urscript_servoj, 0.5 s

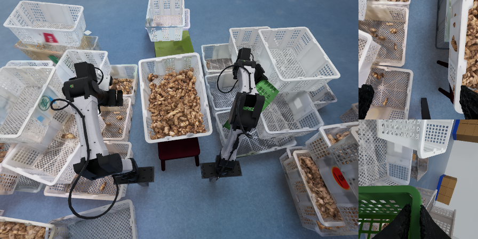R joints -15 111 99 -46 59 -42, 398 -487 544, 4 -90 -44, 12 -44 89, 12. L joints 12 77 98 -85 6 11, 271 274 607, 44 0 -90, -1 -100 -1, 94. Camera -170 -18 1214, 47 -1 -88, -6 -100 -2
servoj([-0.2666, 1.9404, 1.7259, -0.7975, 1.0222, -0.7351]) # right
rq_move(223) # right
servoj([0.2125, 1.3477, 1.7120, -1.4856, 0.0964, 0.1936]) # left
rq_move(0) # left

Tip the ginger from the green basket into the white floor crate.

servoj([-0.1117, 2.2342, 1.6427, -0.6118, 1.2953, -0.8202]) # right
rq_move(255) # right
